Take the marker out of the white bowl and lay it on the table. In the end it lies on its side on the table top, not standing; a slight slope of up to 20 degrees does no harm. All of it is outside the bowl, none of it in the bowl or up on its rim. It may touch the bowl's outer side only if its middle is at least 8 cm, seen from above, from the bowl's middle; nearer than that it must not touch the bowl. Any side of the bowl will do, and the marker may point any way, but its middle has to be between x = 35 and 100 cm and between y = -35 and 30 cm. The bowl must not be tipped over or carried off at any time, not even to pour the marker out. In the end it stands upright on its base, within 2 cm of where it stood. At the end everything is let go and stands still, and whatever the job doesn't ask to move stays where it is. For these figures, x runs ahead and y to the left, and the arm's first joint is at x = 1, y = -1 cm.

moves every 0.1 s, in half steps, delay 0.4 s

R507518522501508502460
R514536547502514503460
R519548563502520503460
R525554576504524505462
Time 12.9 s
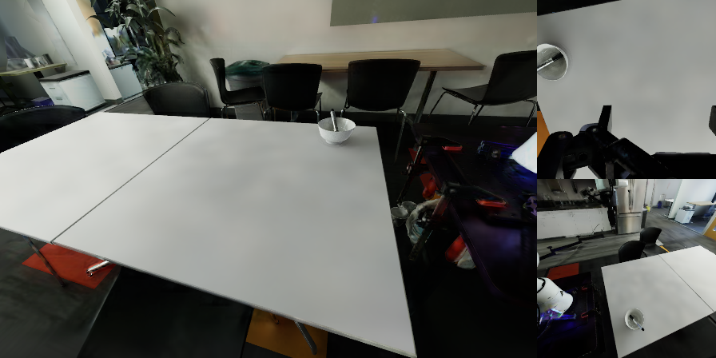C537 R532476345501599513455512412088e651406333

R529554580505524506471
R532554581506526508480
R528536559506520508489
R528536559506520508500
R529538563508520507500
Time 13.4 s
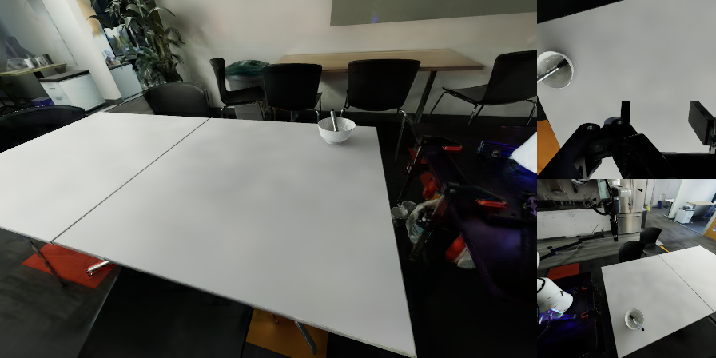C537 R533484352502599512447511416053e651406333

R532546574508524507500
R525536558506518505500
R526540560506520505500
R526542563508522507500
R528548572508524507500
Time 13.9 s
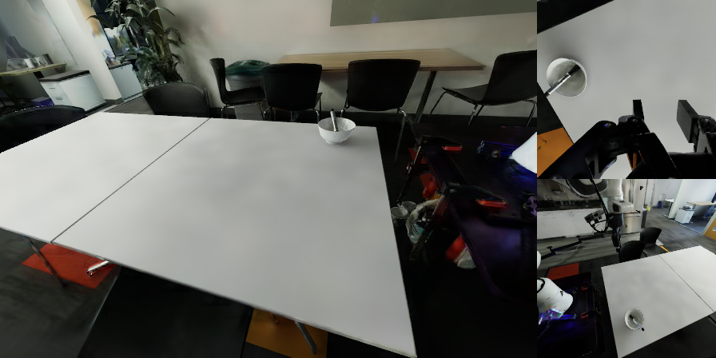C537 R537493364501599513437511423037e653406333

R523538558505518506500
R523540558505518506500
R522544563506522505500
R523554572506524505500
R517544557505518504500
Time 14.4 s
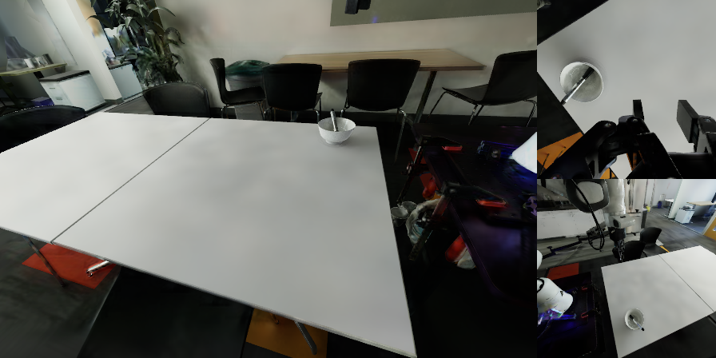C537 R541502375500599515427510432037e653406333

R518548559505518504500
R516550563505522504500
R519556570505524504500
R517544557505518504500
R515548558505518504500
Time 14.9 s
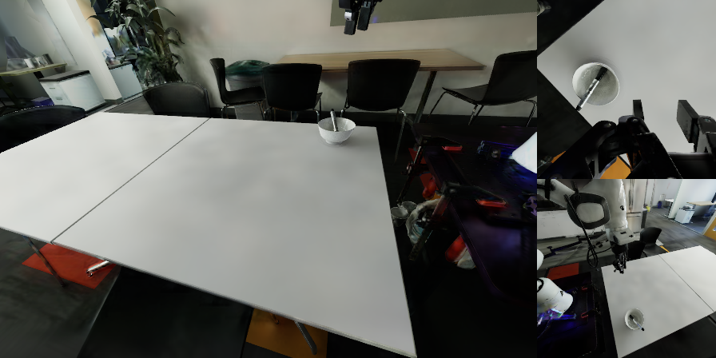C537 R545511385499599516420509441037e651406334

R515550561505522504500
R519558570505524504500
R516546555504518502500
R515552558502518503500
R514554559504520505500
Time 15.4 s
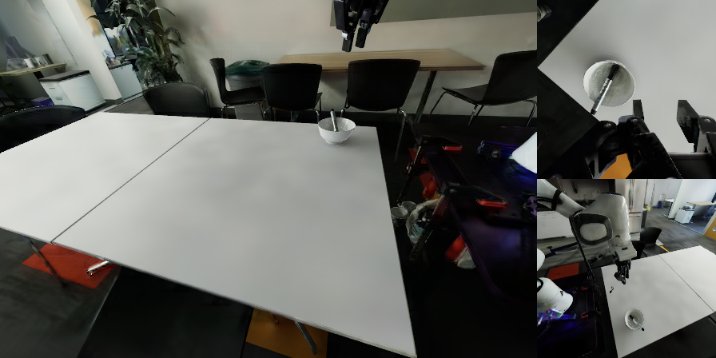C537 R548520395499598517413508452037e646405336

R517562567505524504500
R515550554504518502500
R515554554504520502500
R513558558504520505500
R514564567504524505500
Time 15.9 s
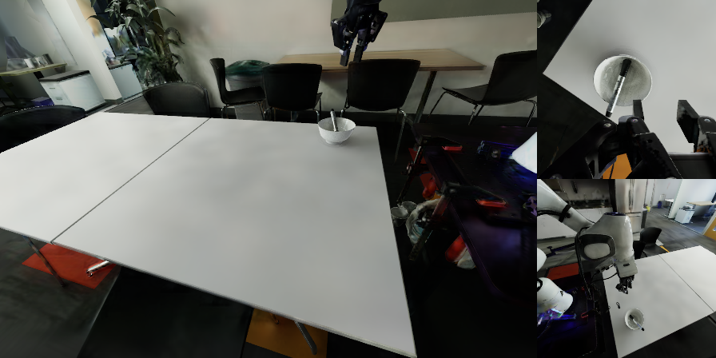C537 R551529406499598519407506463037e639405341

R512552553502518503500
R509558553504518502500
R506560555505520504500
R505564561505522504500
R503554552502518503500
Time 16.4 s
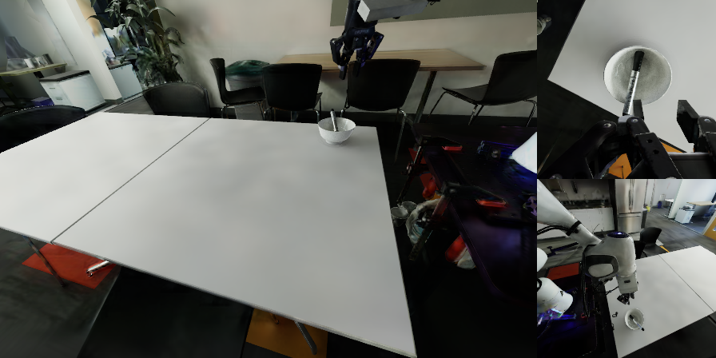C537 R555540415499598520403504475037e632406348

R500552547502516503500
R495546541504514502500
R494542536504514502500
R495538531504512502500
R496532528504510502500
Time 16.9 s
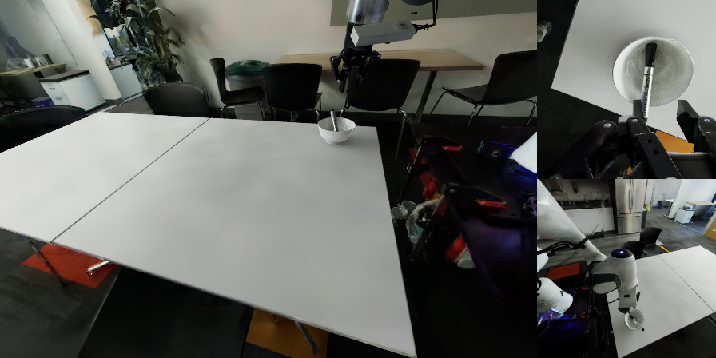C537 R558551423499598521401502486037e624409357

R494526526504508502500
R495520524503508500500
R493518520503506500500
R493516520503506500500
R494518519504506502500
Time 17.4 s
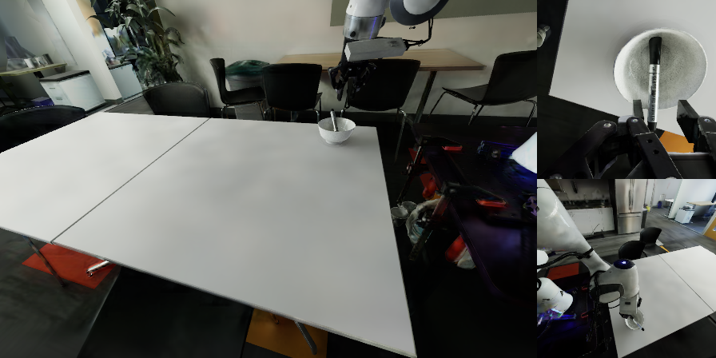C537 R558558427500598522400501494037e618412363

R495512516
R492508513
R493502510
R491500509
R491498509
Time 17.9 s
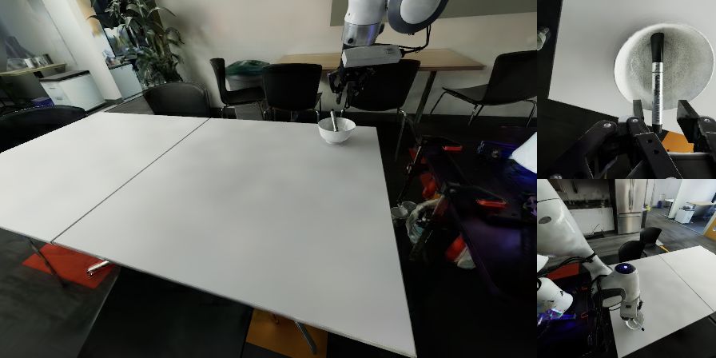C537 R558562429500598522400500497037e616414365

R491498509
R493500508
R496500505
hold
hold
